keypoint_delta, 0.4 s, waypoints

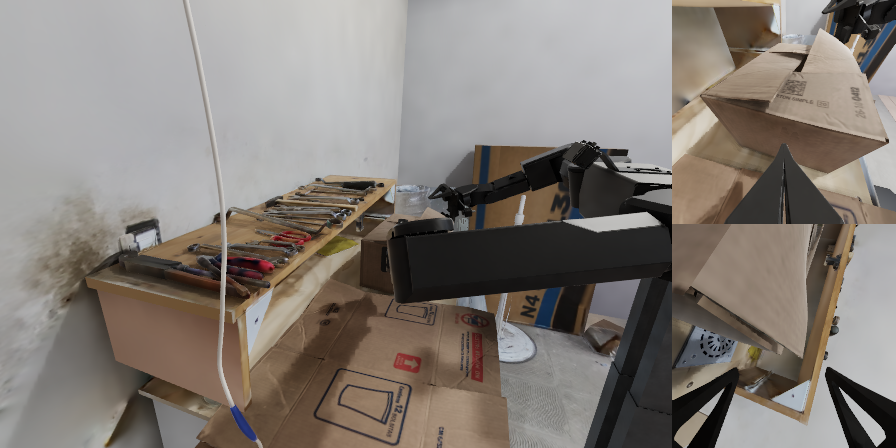R 362 335 1180, -94 27 -21, -22 -94 -25, 99. L 180 389 849, 15 38 91, 99 0 -16, 0. Camera 529, 0 32 95, 100 0 0

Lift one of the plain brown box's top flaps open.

R482503469500497492503496494 L513500527501500501501501501
